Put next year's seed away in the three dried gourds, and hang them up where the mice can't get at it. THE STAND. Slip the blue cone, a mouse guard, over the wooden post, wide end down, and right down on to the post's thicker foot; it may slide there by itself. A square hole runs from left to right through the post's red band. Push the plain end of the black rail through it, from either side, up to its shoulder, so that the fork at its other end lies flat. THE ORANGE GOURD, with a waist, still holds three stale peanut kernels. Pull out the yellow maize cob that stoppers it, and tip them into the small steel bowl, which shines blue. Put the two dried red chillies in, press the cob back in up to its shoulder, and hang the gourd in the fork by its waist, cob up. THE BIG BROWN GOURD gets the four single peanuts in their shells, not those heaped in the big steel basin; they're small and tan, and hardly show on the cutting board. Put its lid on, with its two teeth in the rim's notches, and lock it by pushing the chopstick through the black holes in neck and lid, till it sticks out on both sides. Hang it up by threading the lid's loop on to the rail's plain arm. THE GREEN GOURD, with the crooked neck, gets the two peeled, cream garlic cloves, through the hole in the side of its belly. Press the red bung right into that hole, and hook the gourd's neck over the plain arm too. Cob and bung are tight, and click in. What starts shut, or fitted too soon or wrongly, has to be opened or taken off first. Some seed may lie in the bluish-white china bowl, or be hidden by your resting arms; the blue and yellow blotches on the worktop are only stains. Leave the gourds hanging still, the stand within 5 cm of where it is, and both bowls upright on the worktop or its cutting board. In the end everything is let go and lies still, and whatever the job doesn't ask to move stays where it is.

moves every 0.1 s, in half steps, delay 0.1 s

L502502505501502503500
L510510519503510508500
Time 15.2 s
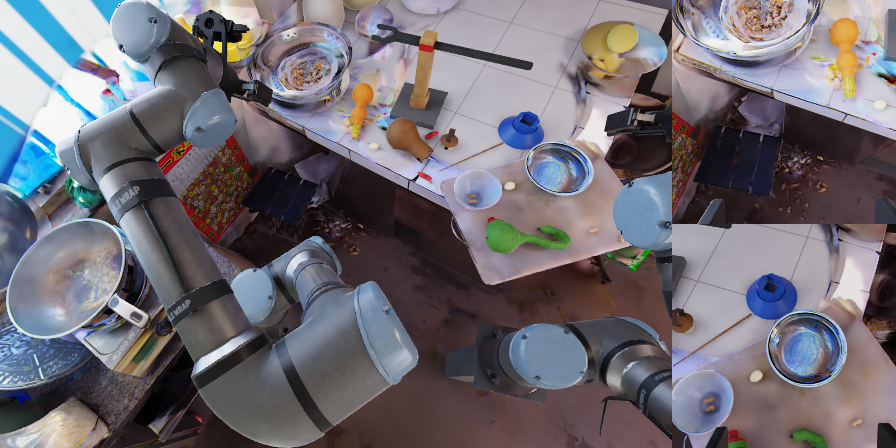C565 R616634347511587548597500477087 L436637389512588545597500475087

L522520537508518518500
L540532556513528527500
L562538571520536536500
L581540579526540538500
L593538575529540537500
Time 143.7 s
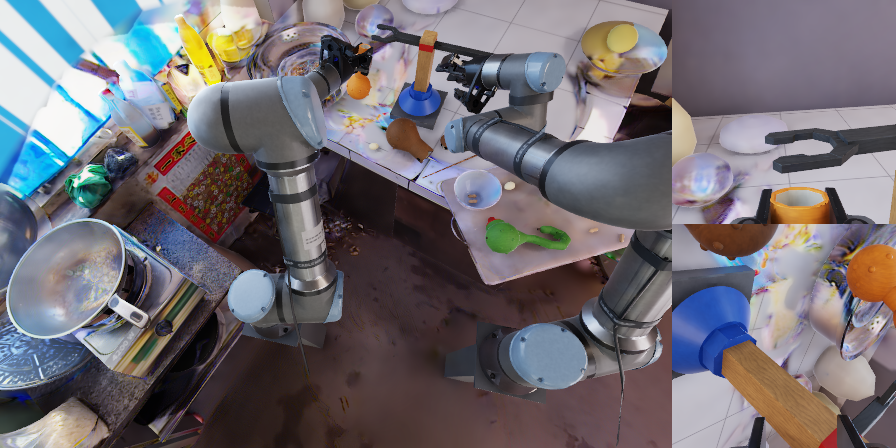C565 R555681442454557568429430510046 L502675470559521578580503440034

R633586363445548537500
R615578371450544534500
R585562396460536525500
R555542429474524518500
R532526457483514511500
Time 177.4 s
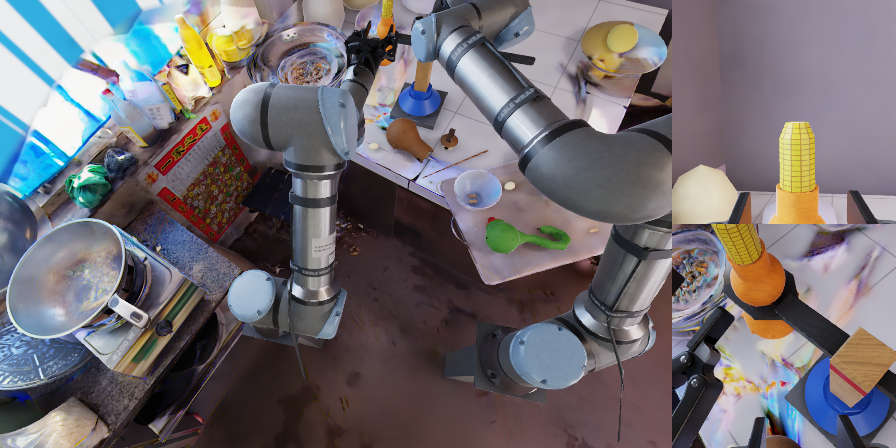C565 R538661453470587540593517533046 L513659472536490593593504464060

L498496499
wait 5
R504504495497502501500
R517518485489510502500
R538538470477522504500
R563564447462536504500
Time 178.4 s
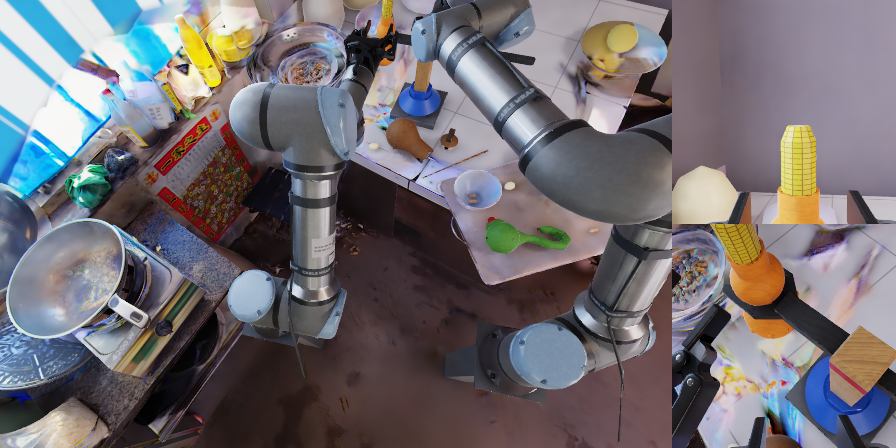C565 R538661453470587539593518532046 L512659472536490593593504464060

R588588423448550506500
R610606395434564504500
R627618367423578505500
R639622341414590501500
R646620317406600498500
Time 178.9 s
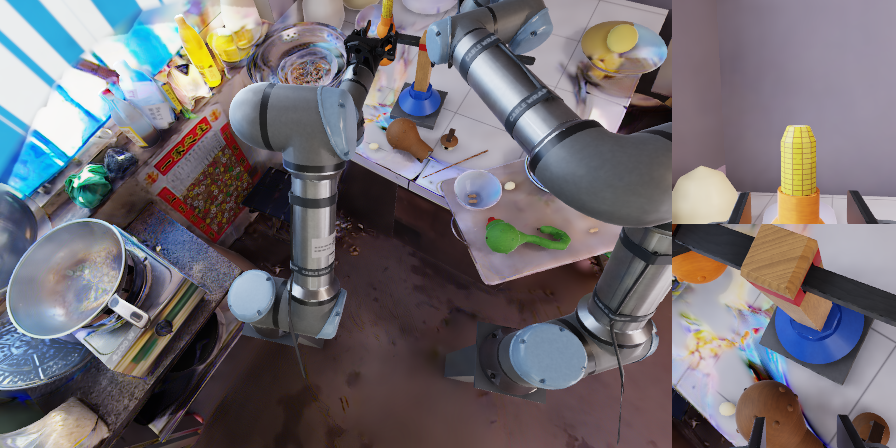C565 R552674440476595520597525499046 L512659472536490593593504464060

R613590353426580497500
R612582338423584494500
R609572324421588489500
R614566300414596484500
R613558282408600477500
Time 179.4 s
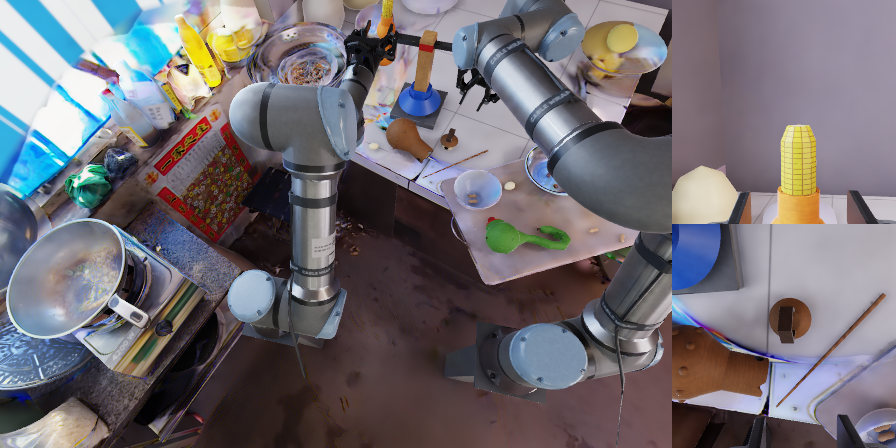C565 R572690413480597485582508443046 L512659472536490593593504464060

R605544279408600473500
R591528287410594472500
R578514305417584470500
R562504329427572472500
R548498360441558475500
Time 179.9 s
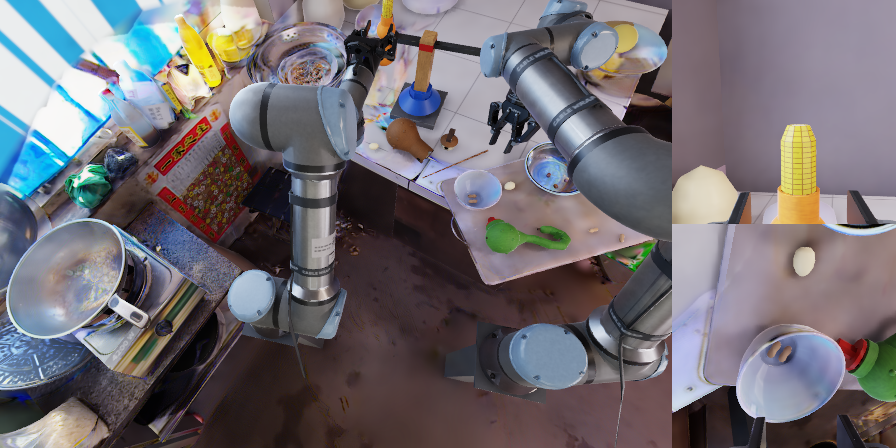C565 R586695384478587455548470418046 L512659472536490593593504464060

R533496397456542481500
R519496434473528487500
R511498461483516493500
R505498481493508497500
R504500489
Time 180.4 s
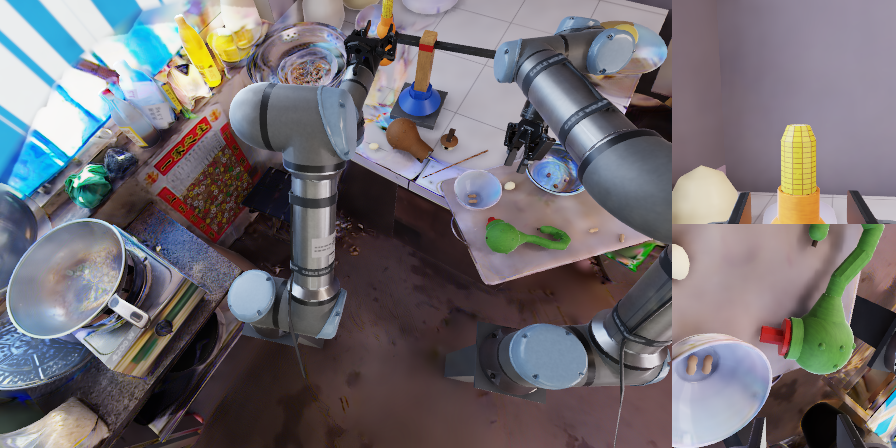C565 R590695370475578443527448419046 L512659472536490593593504464060

R502500494
R501500496
hold
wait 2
R519538479485512494500
R556616427456538481500
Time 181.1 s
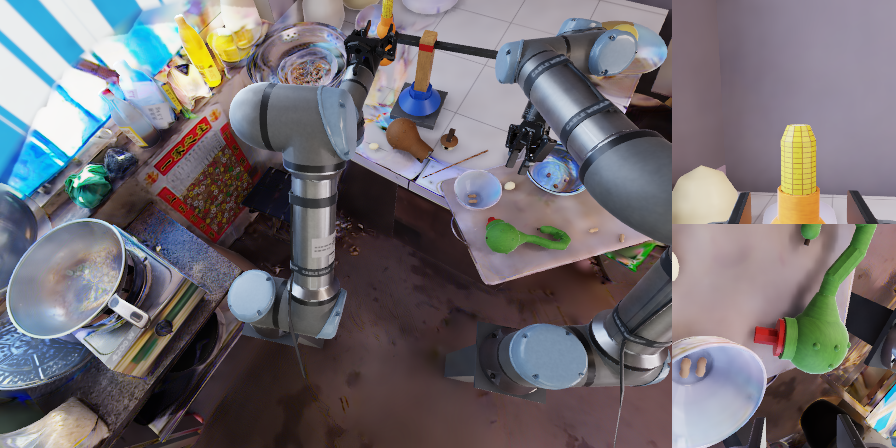C565 R591695368474577442525447419046 L512659472536490593593504464060

R588686367427560467500
R580670377434554470500
R573656372436550471500
R548604409457534479500
R530564439471520487500
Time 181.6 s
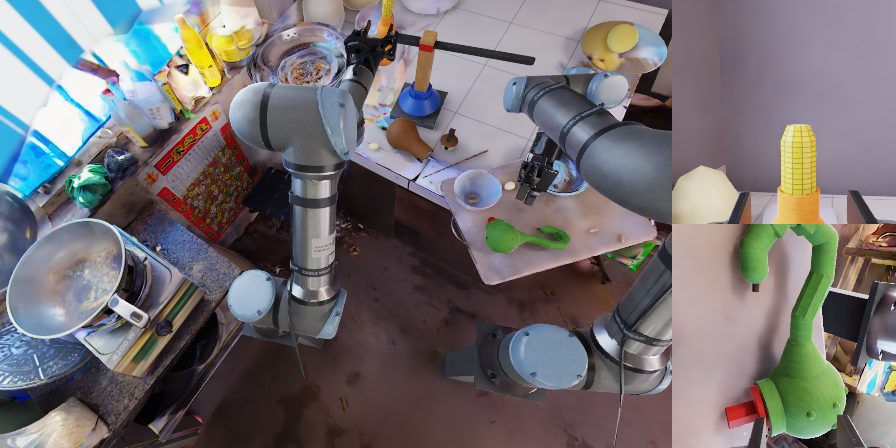C565 R602717352467561428497423436046 L512659472536490593593504464060

R516536465484512492500
R507518483493506497500
R503510493
R501506496
R500504500
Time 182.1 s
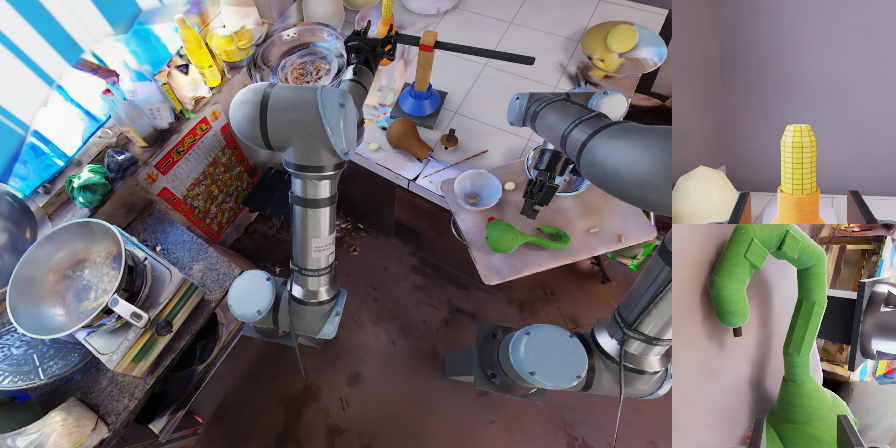C565 R604722348465557426491419442046 L512659472536490593593504464060

hold
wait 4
R503506493501498498500
R507512483
R509518471500498494500
R512522464500498494500
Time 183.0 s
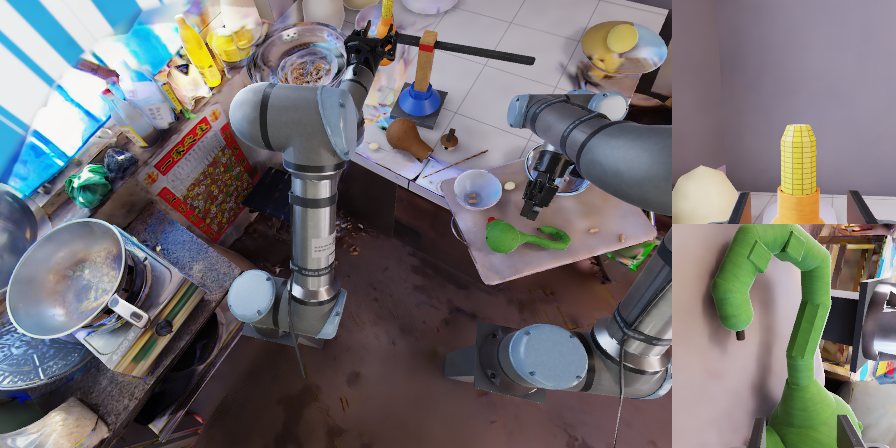C565 R604723347465557426491419442046 L512659472536490593593504464060

R513524460501500492500
R513524460501500492500
R514524458501500492500
R514524458500500494500
R508526458
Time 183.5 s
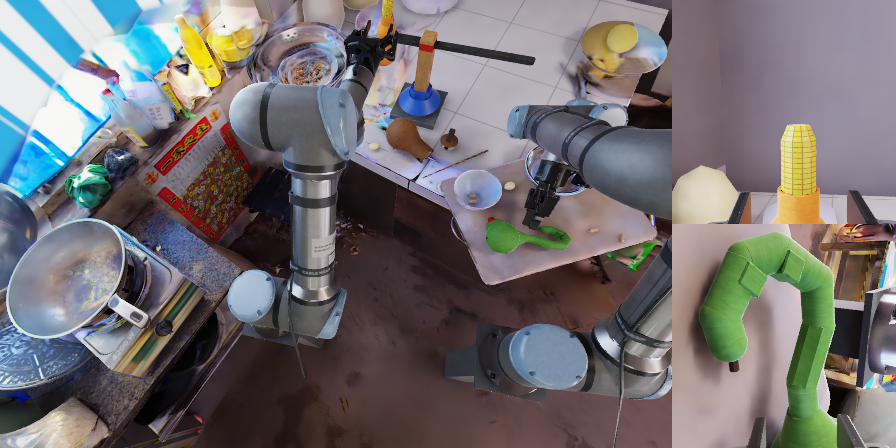C565 R606726342467559426489420441046 L512659472536490593593504464060

R503526460
R498526461
R496522466
R494518472
R495512481
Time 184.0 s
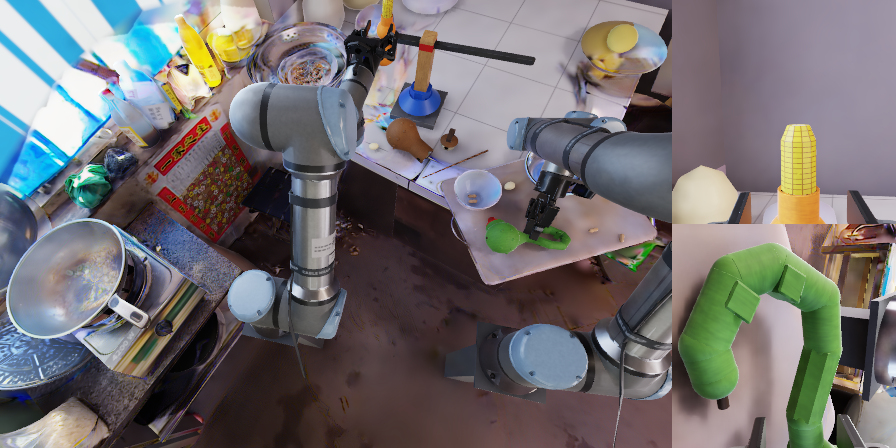C565 R606730336468559426488420442046 L512659472536490593593504464060

R496508488
R498504493
R500500496
R499500497501500498460
R500498500501500498460
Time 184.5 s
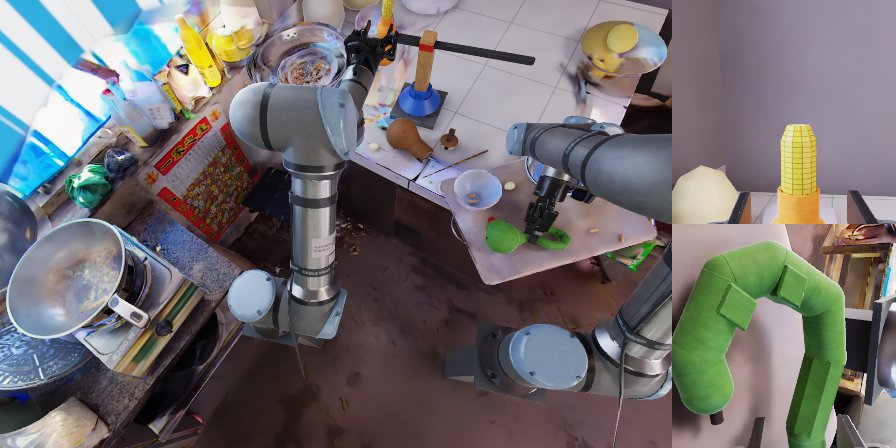C565 R606732334468559426488420442046 L512659472536490593593504464060

R499498502501500498460
hold
R505460504506498500469
R510422508514496501476
R516416513526494504476
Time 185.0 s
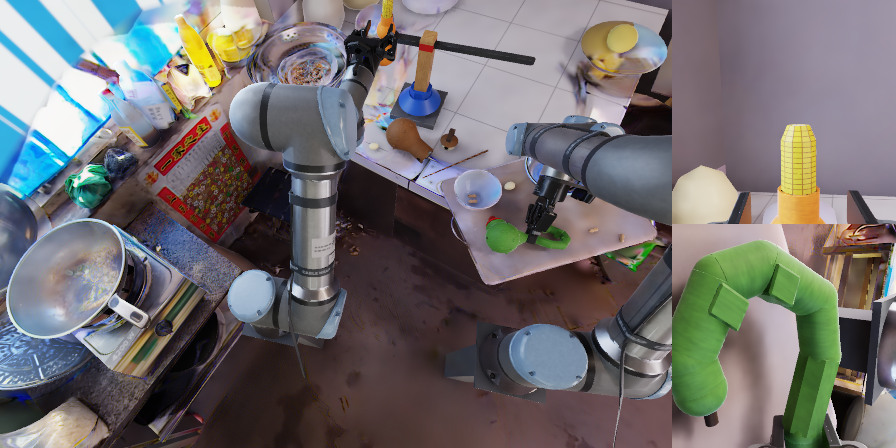C565 R606729334469560427487421440024 L512659472536490593593504464060

R523424518538492506476
R530446522548490508490
R534464524557490509490
R537476527561488509490
R538484530565488510490
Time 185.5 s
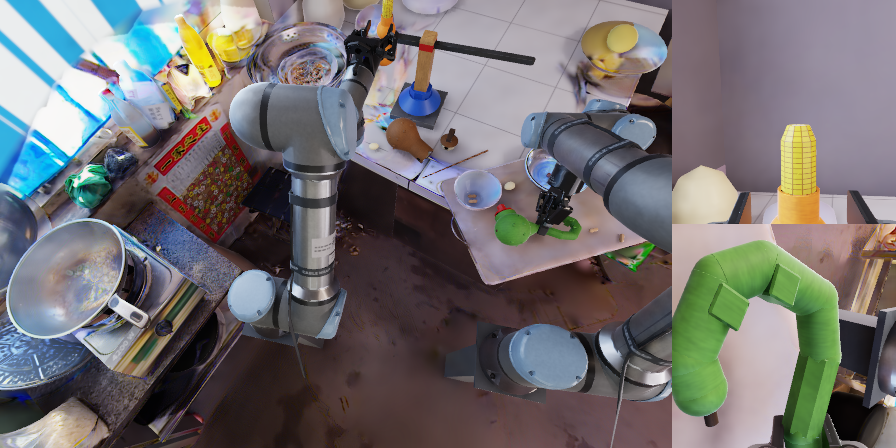C565 R609720337470573439492434425024 L512659472536490593593504464060

R540486530565486508490
R539488532567486509490
R539488532567486509490
R539490532567486509490
R539488532567488511490
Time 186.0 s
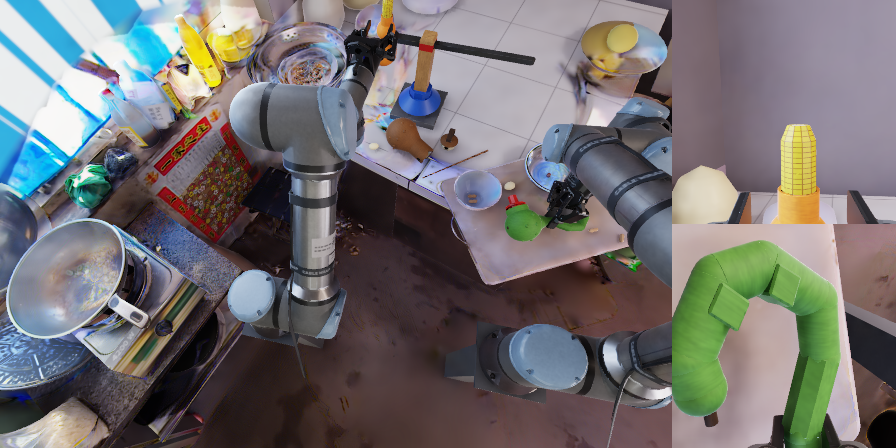C565 R615718342469588465500463407024 L512659472536490593593504464060

R539488532567488511490
R539488532567488511490
R539488532567486509490
R539488532569486510490
R540486530569486510490
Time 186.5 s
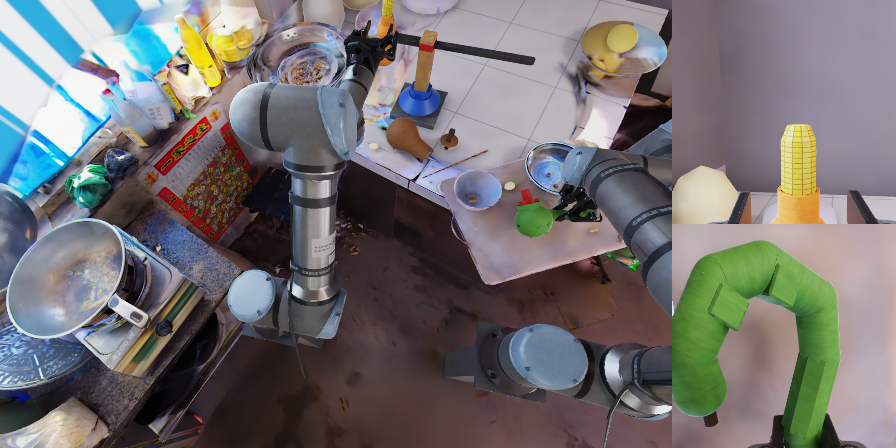C565 R621717347465594498509501400024 L512659472536490593593504464060

R530490522553490508490
R528490522549490506490
R528490522547490505490
R525492518541492505490
R525492518543492506490
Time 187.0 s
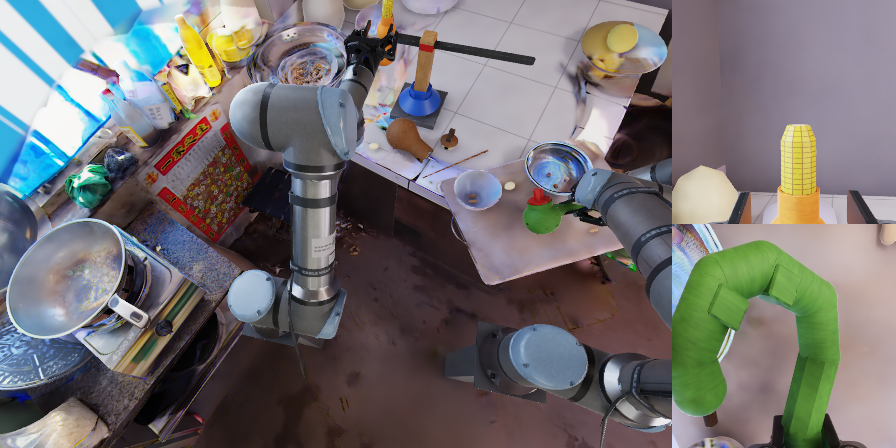C565 R625715351461590520513527405024 L512659472536490593593504464060

R523492518541492505490
R523492518540492507490
R518494514532494506490
R518494514530494505490
R516496513528494505490
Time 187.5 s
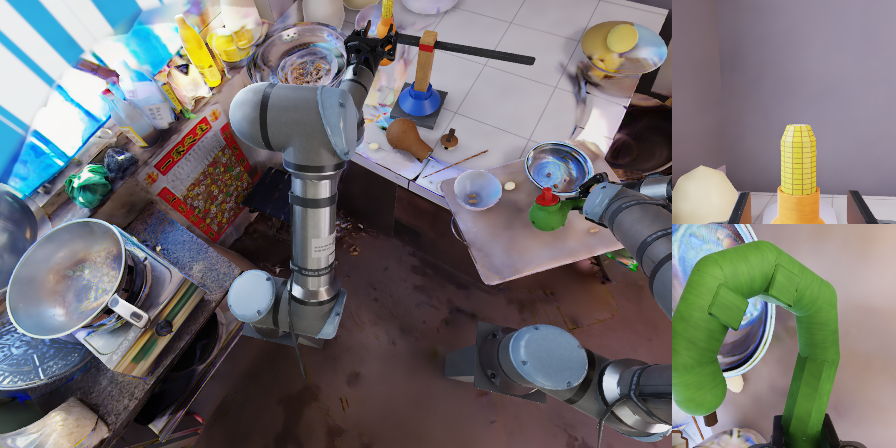C565 R629714354457582538516548414024 L512659472536490593593504464060

R516496513528494505490
R516496513526494504490
R515496510526494504490
R513496510525496503490
R513498510522496504490
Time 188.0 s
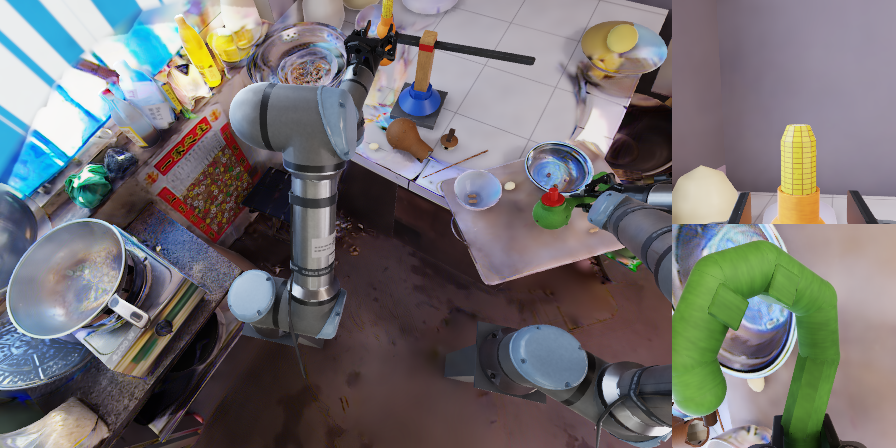C565 R631713356455576547517559421024 L512659472536490593593504464060

R512498509518496503490
R510498506516496502490
R510498506516496502490
R509498505514498503490
R509500505514498503490
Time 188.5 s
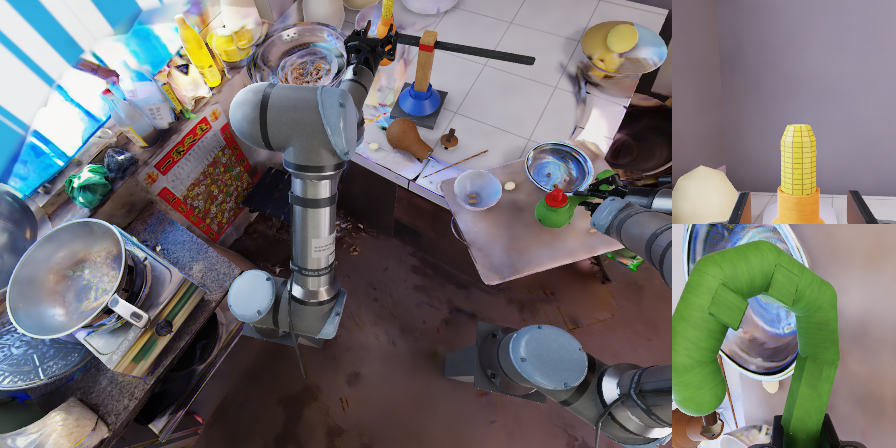C565 R632712357453570553518567428024 L512659472536490593593504464060

R507500505512498502490
R507500505512498502490
R507500505510498502490
R507500505510498502490
R507500503510498502490
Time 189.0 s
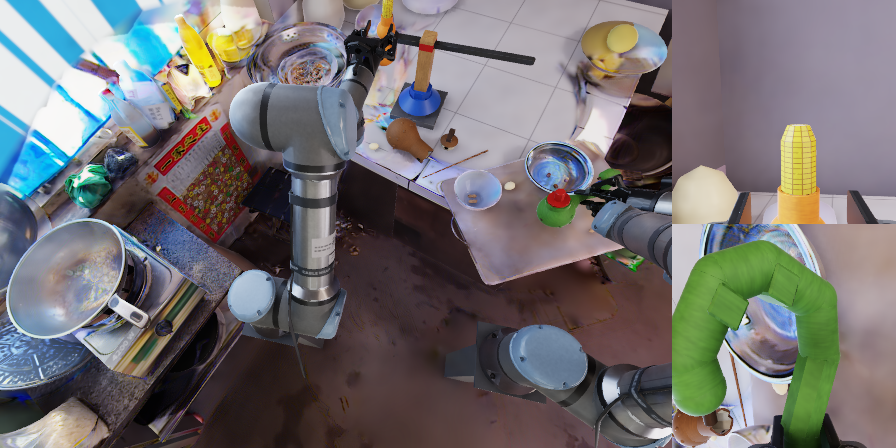C565 R633712358452566557518572433024 L512659472536490593593504464060

R507500503512498502490
R507500503512498502490
R507500505512498502490
R507500505510498502490
R506500502506498500490
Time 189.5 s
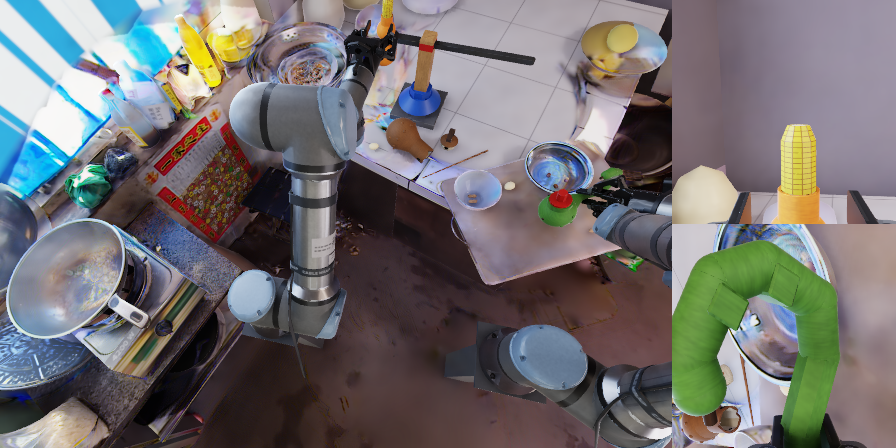C565 R634711358450562561518576437024 L512659472536490593593504464060

R504500501
hold
hold
hold
L514502491496504500500
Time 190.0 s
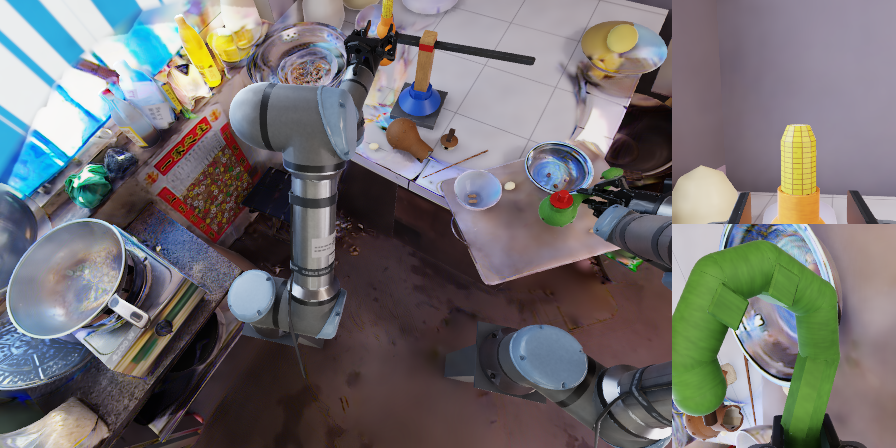C565 R635711359450561562518577439024 L513659472536490593593504464060

L548506461483510506500
L586518416468520511500
L617530370454528519500
L625540343451532522500
L607540351456528519500
L576532388469520514500
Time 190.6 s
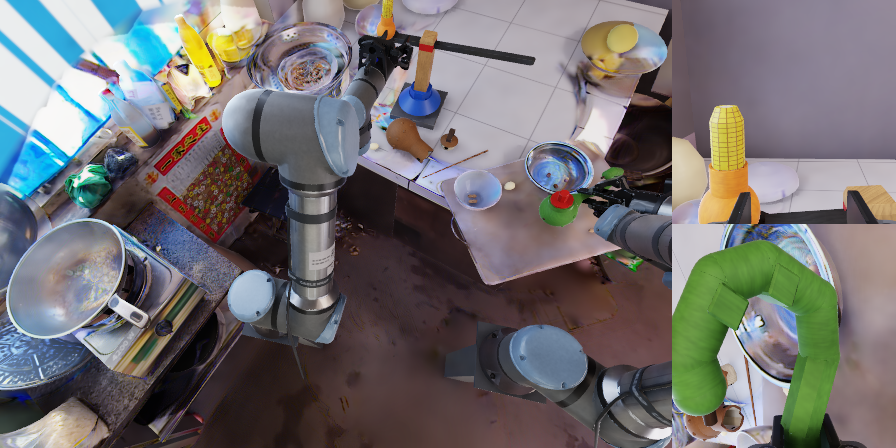C565 R635711359450561562518577439024 L525662459546507589589502454060

L545522427481514510500
L523512462490508505500
L510506480495504502500
L504504491
L502502494
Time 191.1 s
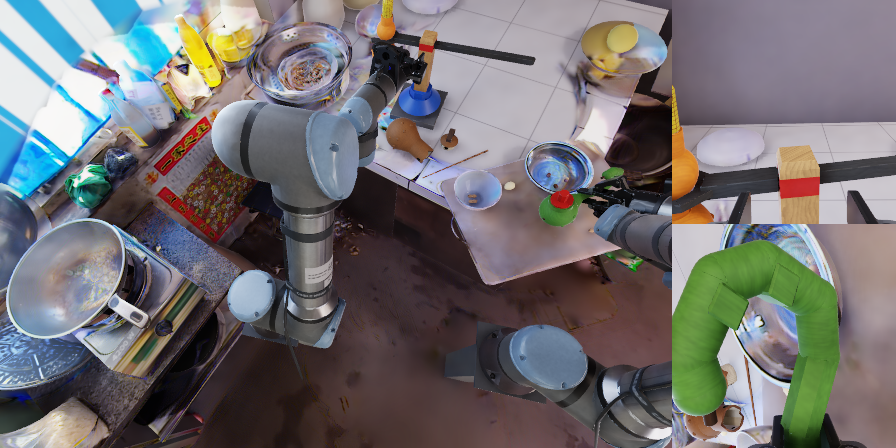C565 R635711359450561562518577439024 L532665448551519584585501447060

hold
hold
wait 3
L504502501
L514506501497502503500
L532512500492504503500
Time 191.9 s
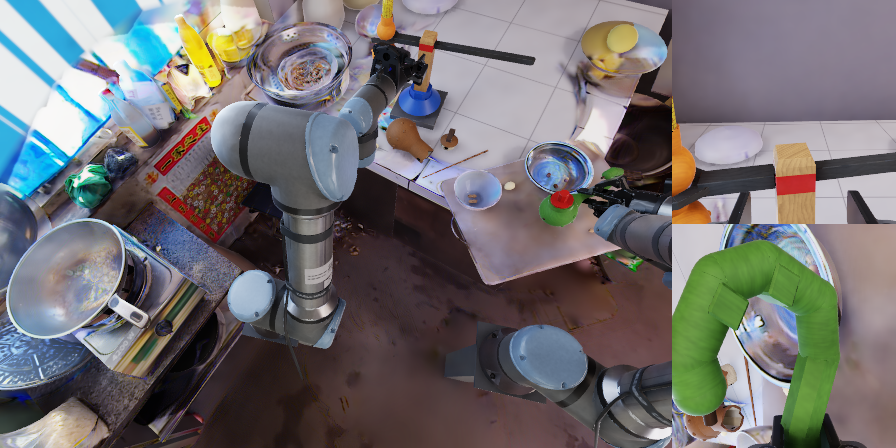C565 R635711359450561562518577439024 L533665448552519583585501447060

L555522498486508508500
L578532494481512510500
L602540486476516512500
L623548477470520516500
L640554464467524519500
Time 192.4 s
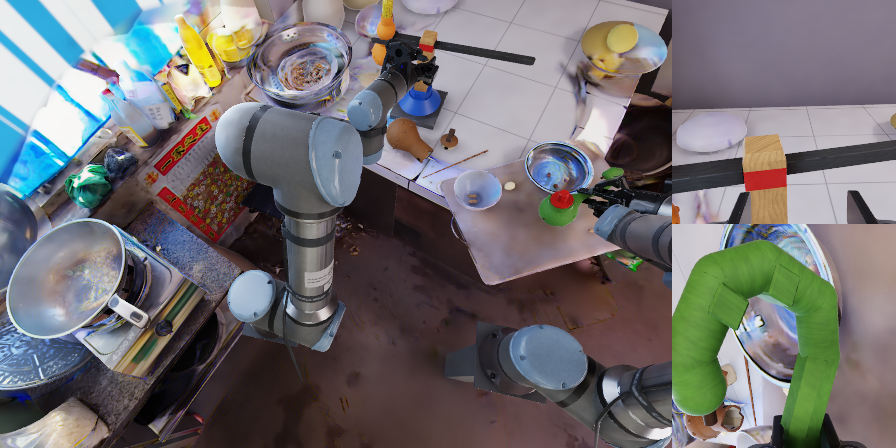C565 R635711359450561562518577439024 L542668447555527579582500443060

L657560449462528522500
L669562430460530525500
L676564412457532528500
L680564390455534532500
L679564370455536534500
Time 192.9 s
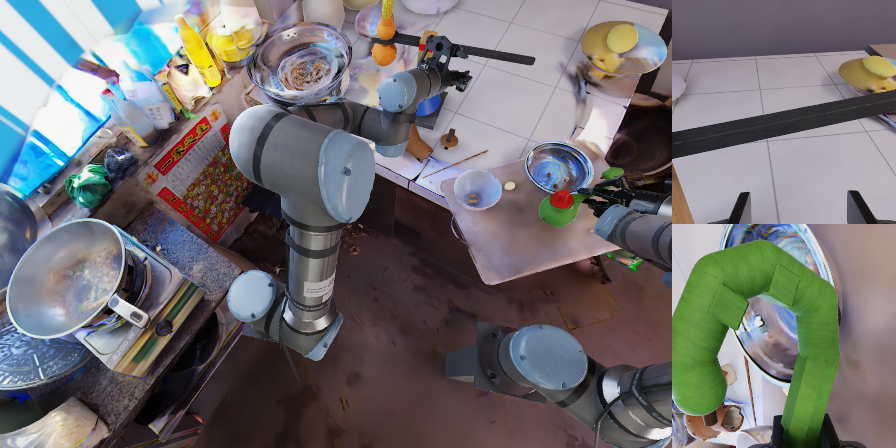C565 R635711359450561562518577439024 L568678437561551561572497431060

L674560349454538536500
L665556330455538538500
L654550313454538540500
L638544298456538541500
L621538287458538542500
